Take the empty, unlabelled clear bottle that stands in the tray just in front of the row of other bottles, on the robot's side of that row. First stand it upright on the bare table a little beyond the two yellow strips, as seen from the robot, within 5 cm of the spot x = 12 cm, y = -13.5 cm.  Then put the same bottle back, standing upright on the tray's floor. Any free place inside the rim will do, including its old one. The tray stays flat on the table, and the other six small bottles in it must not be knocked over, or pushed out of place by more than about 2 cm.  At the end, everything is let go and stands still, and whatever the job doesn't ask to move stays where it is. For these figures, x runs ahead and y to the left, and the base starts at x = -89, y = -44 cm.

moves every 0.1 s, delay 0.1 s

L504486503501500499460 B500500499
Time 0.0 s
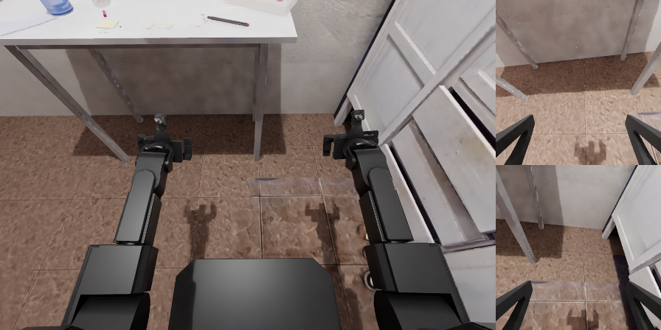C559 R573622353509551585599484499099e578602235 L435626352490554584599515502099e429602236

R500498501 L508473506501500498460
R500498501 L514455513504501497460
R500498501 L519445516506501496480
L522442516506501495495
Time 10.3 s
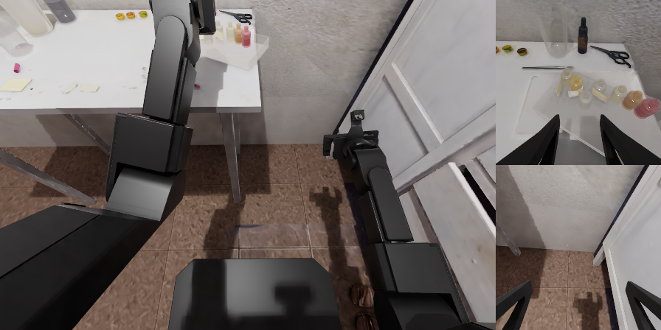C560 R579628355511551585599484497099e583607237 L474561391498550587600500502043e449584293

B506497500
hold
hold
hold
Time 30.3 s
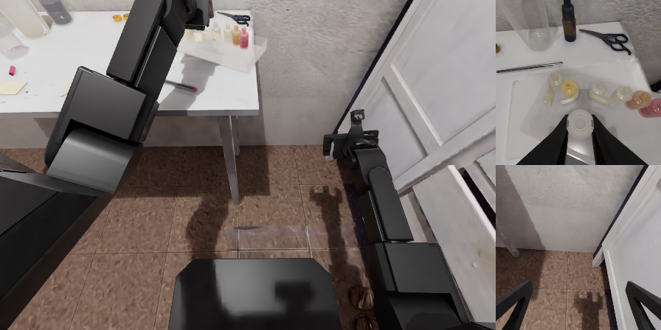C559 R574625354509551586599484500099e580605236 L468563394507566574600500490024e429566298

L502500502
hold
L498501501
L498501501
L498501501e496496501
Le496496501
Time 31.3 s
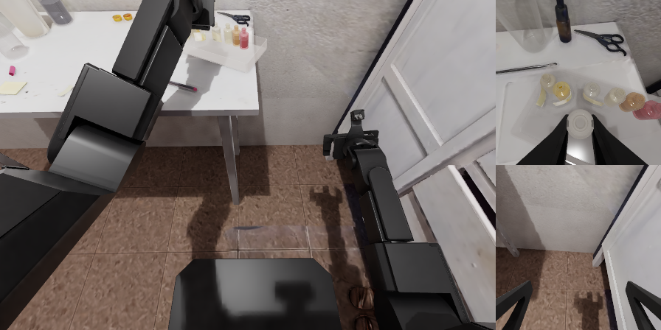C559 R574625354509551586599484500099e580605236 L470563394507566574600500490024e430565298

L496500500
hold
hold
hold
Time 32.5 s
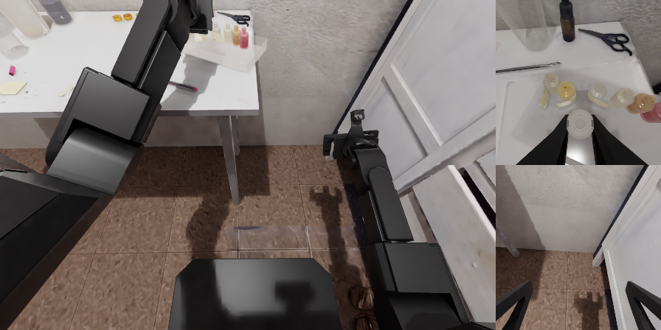C559 R574625354509551586599484500099e580605236 L468566395507565576600500491024e429566297

L499519499
L499518498
L500514498
L500512499
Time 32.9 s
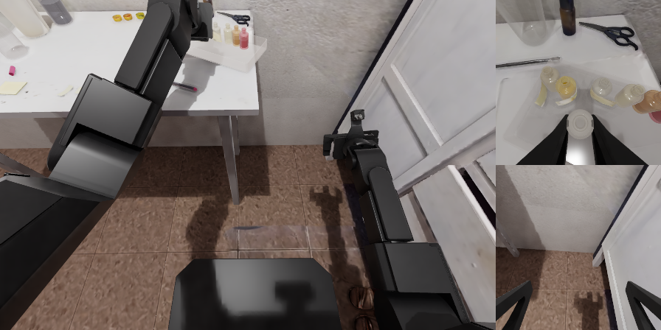C559 R574625354509551586599484500099e580605236 L468570396507565575600500491024e429568296

L500513499
L500516499
L500516499
L500513498
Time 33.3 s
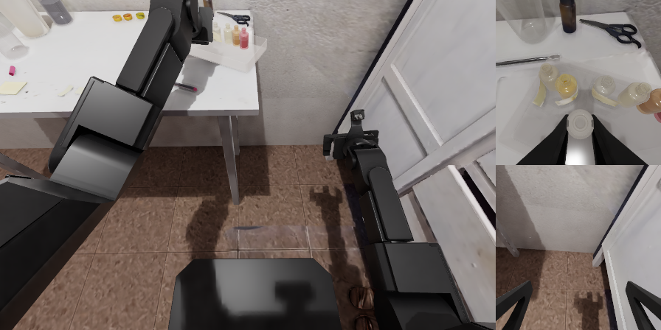C559 R574625354509551586599484500099e580605236 L467572396507565576600500491024e429568296

L501509498
L501507498
L501506498
L501507498
L501506498
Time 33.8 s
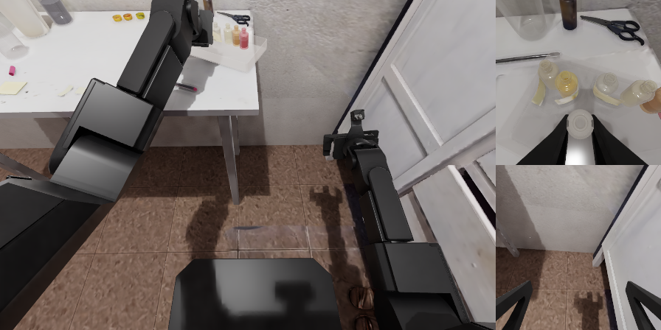C559 R574625354509551586599484500099e580605236 L467573396507565575600500491024e429569296

L501505498
L501503499
hold
hold
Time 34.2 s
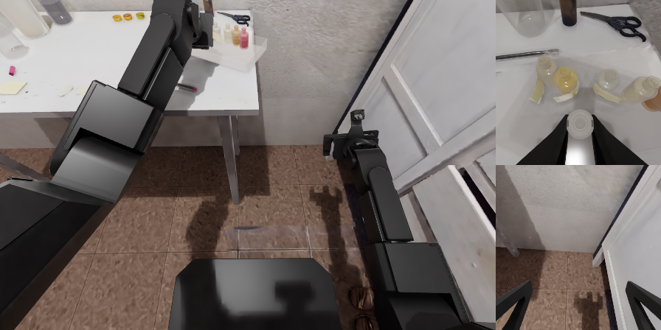C559 R574625354509551586599484500099e580605236 L467574396507566575600500491024e429569295

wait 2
L501500500500500499521
L501500500500500499521
L501500500500500500516
hold
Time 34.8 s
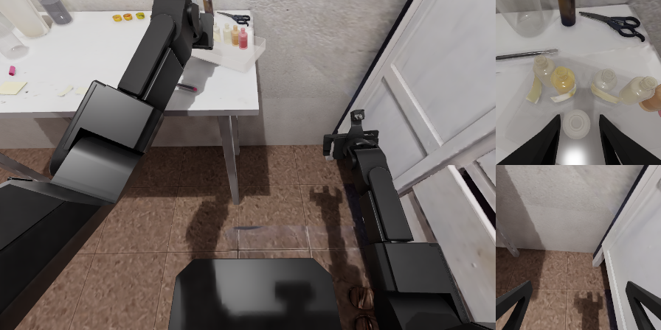C559 R574625354509551586599484499099e580605236 L468574396507566575600500490043e429569295

hold
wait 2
L499495496501500499500
L499489492503500499500
L499480486506500499500
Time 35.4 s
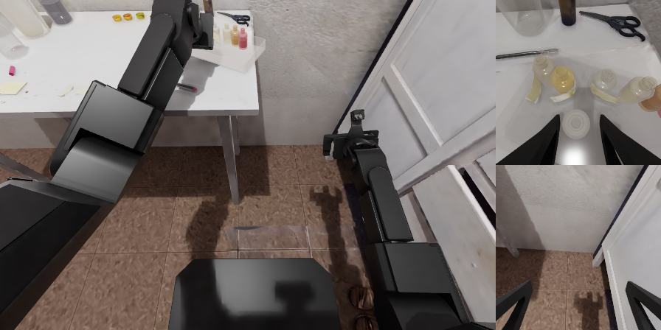C559 R574625354509551586599484500099e580605236 L468574394508566575600499491043e429570294

L497472483509500499500
L495465483511500499500
L495462483511501499500
L496466486510501500500
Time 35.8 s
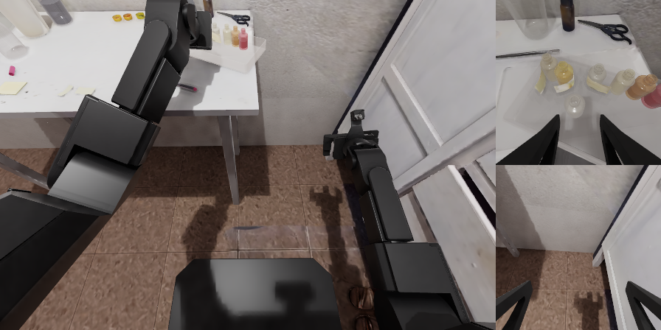C559 R574625354509551586599484500099e580605236 L468567387509559580599499490043e426573291

L495471488508500500500
L497480493505500499500
L496485497504500500500
L495489500503499500500
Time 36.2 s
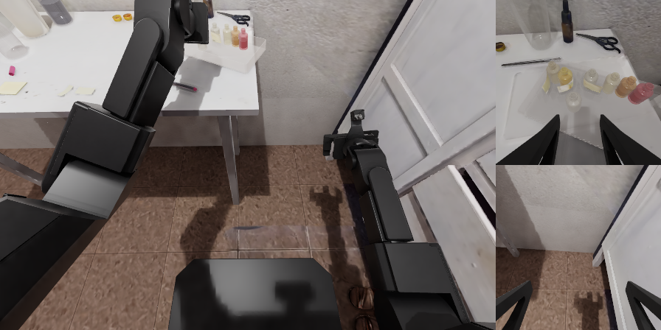C559 R574625354509551586599484500099e580605236 L468562385509555583599498490043e425574290

L495490500503499500500
L496490500503500500500
L496490500
L497492500
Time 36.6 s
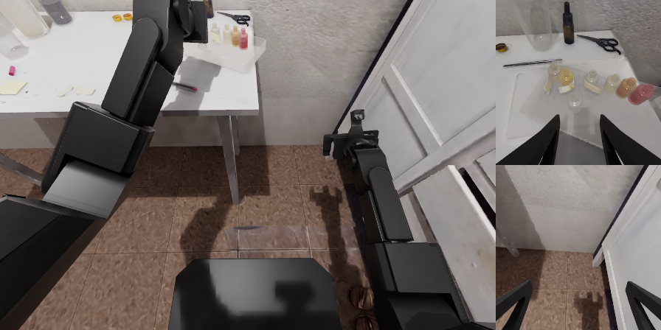C559 R574625354509551586599484500099e580605236 L467561384509554583600498490043e425574289

L499494500
L500496500
L500497500
L499497500
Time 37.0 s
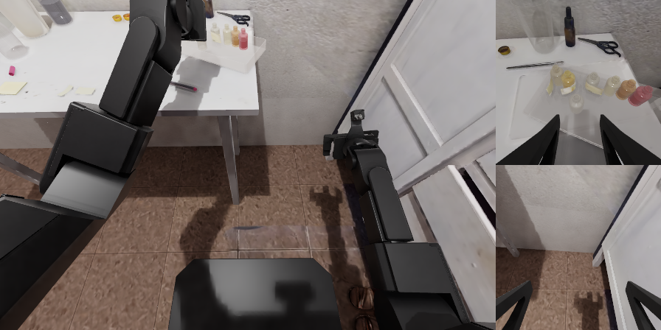C559 R574625354509551586599484500099e580605236 L467560384509553584600498490043e424574289

L499498500
hold
hold
hold
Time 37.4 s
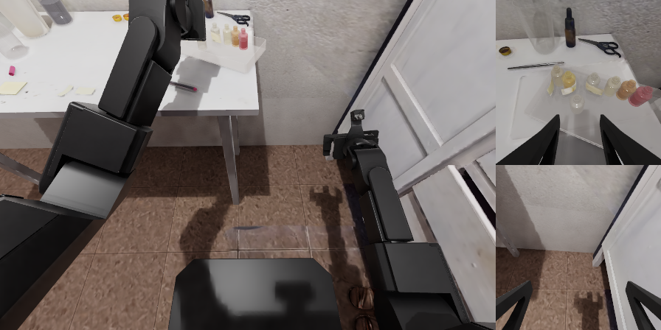C559 R574625354509551586599484500099e580605236 L467560384509553584600499490043e424574289

hold
hold
hold
hold
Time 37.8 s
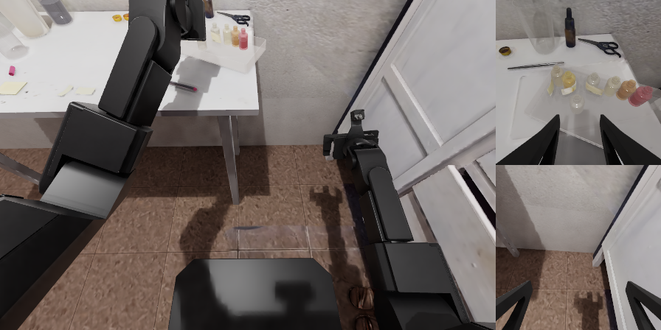C559 R574625354509551586599484500099e580605236 L467560384509553584600499490043e424574289

hold
hold
hold
hold
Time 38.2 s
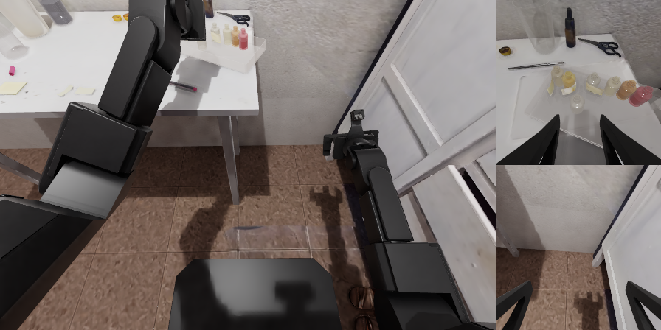C559 R574625354509551586599484500099e580605236 L467560384509553584600499490043e424574289

done
